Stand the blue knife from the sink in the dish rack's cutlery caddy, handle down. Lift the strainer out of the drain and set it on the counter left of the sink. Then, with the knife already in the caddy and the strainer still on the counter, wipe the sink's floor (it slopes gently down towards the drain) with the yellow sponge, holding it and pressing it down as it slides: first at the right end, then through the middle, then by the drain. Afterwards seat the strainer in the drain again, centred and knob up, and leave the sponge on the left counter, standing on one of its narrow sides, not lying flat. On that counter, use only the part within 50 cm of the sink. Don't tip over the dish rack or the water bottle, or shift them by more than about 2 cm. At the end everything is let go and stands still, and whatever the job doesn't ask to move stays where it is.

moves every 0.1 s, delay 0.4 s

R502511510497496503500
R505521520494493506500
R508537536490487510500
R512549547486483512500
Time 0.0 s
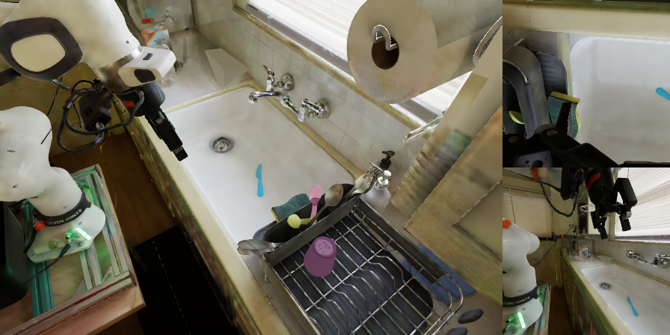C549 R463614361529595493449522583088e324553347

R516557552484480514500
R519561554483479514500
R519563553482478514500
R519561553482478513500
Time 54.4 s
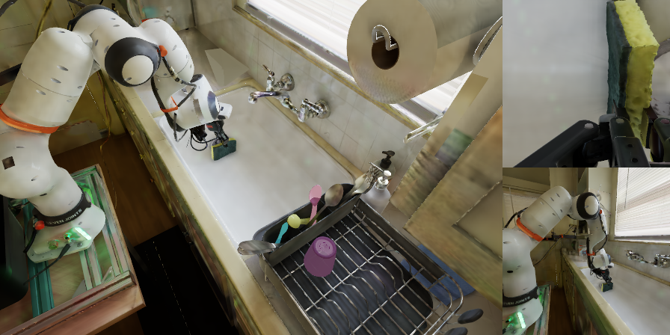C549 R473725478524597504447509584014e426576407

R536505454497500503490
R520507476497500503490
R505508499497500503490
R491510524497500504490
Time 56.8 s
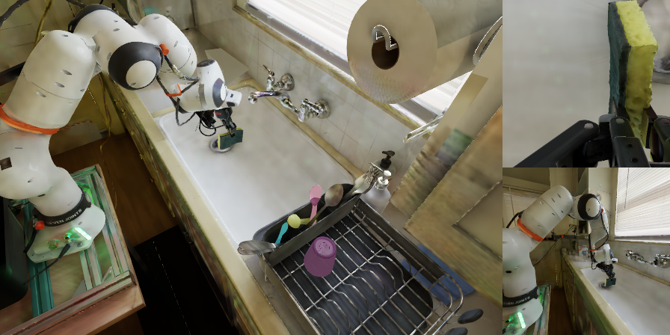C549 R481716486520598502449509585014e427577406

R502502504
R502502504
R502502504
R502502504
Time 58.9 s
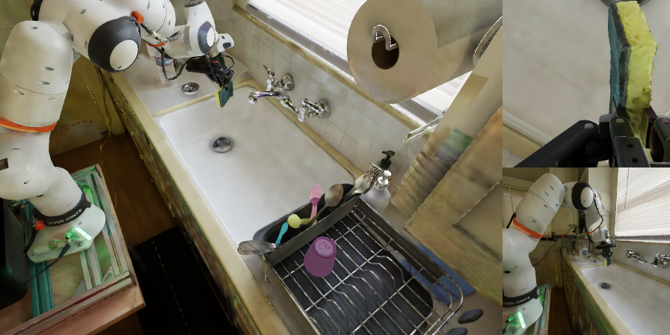C549 R473672512519598510409514539014e418564403

R468498552500470505490
R469503550500470505490
R471507548500471505490
R478516539500474505490
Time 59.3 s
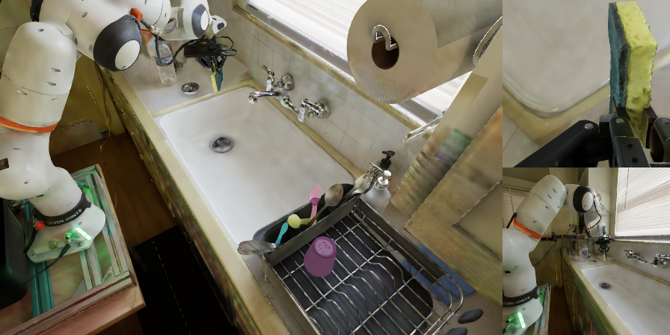C549 R464663524514598515401513509014e418566406

R484523531500476505490
R493529521500480504490
R498531514500484504490
R502528509500489503490
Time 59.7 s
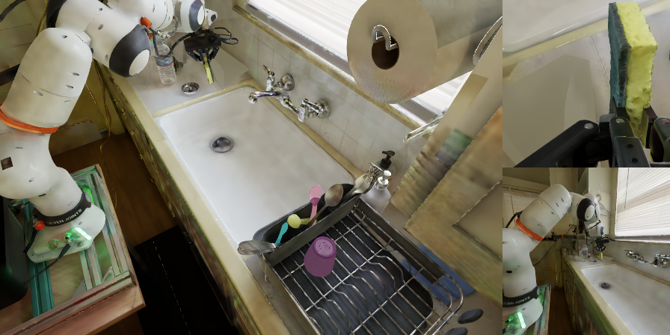C549 R453663538505598518403509479014e419572412

R503524506500494501490
R503518505500497500490
R502513506
R503509506
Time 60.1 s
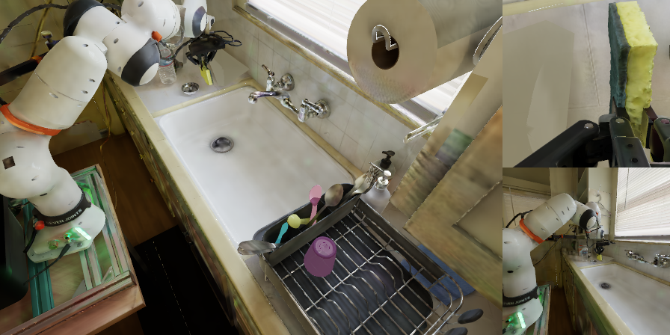C549 R449671543497598518408505460014e421580417

R504507506
R505505506
R506504505
R506503505
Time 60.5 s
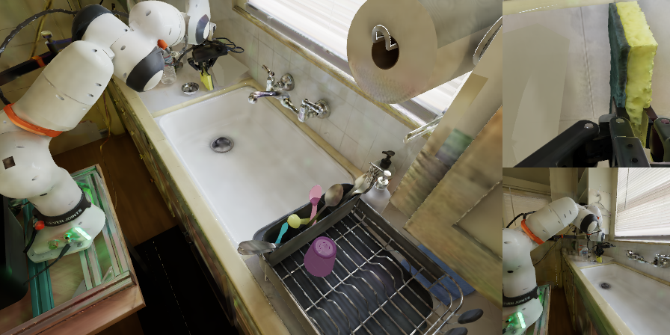C549 R448677543494598517410502457014e423584418

R507503505
R507503505
R507503505
R506503505
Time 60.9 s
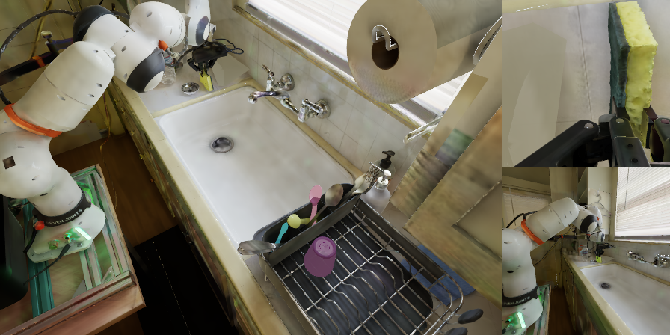C549 R448678543493598517410501457014e423585418

R505502504
R503502503
R502501501
hold
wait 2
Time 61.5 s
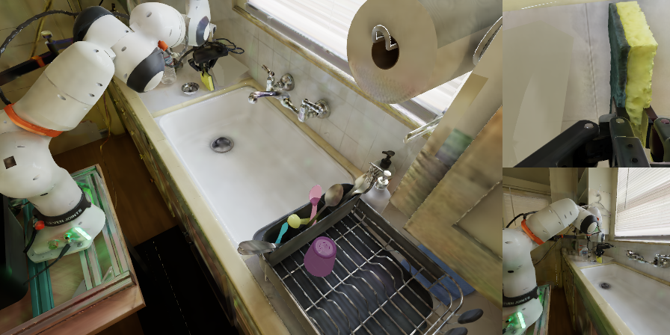C549 R449678545495598518410503456014e423586419

hold
R501501499499500500538
R500501499499500500538
R500500499499500501537
R499499500500500501528
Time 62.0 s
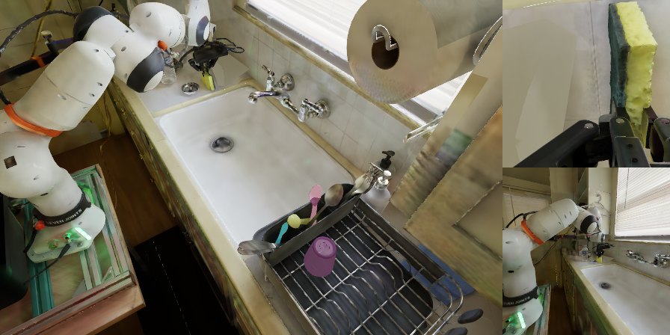C549 R450678545496598518410504456014e422586419

R499498500500500501519
R498497500500500500510
R498497500
R498498499
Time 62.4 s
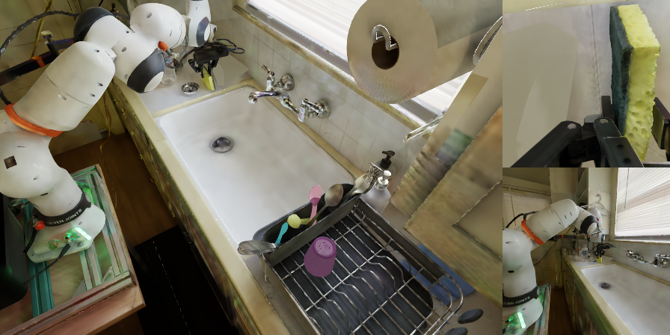C549 R450679545496598518410504456032e423586419

R498498499
R499498498
R499498498
R499498498
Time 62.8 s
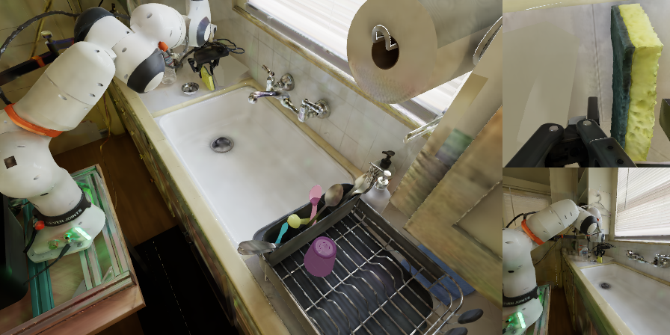C549 R450679545496598518410504456052e423586419

R499498498
R499484498
R499470498
R498462493502502502500
R496459487503503503500
R489468471504505505500
R482480456504507506500
R472496446504508506491
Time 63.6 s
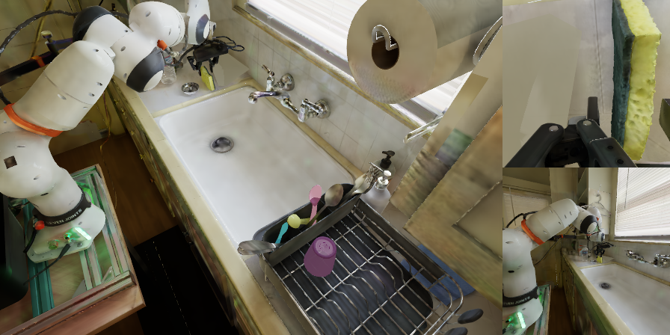C549 R450675546496598519410505456052e422585419

R465507440503509505491
R464515442502508504487
R465516447501508503494
R472513457500507502495
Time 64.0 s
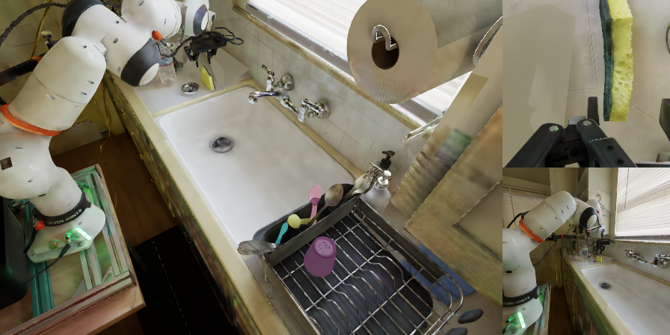C549 R449665544493597524409504459052e422578414

R479509465501506501500
R487503476501504501500
R492499484501503500500
R496496490
